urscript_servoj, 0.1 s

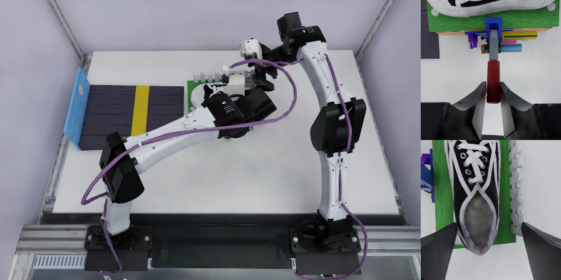R joints 13 129 132 -70 -45 -76, 471 -98 195, 11 75 -65, 97 4 22, 86. L joints -61 110 108 -62 -39 -54, 290 -26 206, 71 3 -70, 4 -100 1, 19. Camera -181 12 955, 48 2 -88, 1 -100 -2
servoj([0.2241, 2.2510, 2.3052, -1.2205, -0.7898, -1.3181]) # right
rq_move(1) # right
servoj([-1.0607, 1.9227, 1.8763, -1.0771, -0.6743, -0.9426]) # left
rq_move(200) # left

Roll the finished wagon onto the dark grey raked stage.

servoj([0.1593, 2.2485, 2.3792, -1.4155, -0.8079, -1.4335]) # right
rq_move(202) # left
